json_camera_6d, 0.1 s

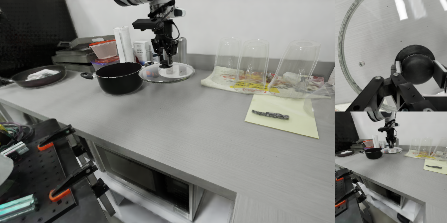R -8 -212 712, 7 83 55, -72 -34 61, 46. Camera 376, -7 -84 -54
{"arm": {"position": [-0.008, -0.212, 0.712], "rotation": [-0.693, 0.434, -0.576, -0.718, -0.339, 0.608], "gripper": 0.046}}

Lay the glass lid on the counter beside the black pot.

{"arm": {"position": [0.009, -0.181, 0.734], "rotation": [-0.688, 0.436, -0.581, -0.722, -0.334, 0.606], "gripper": 0.006}}
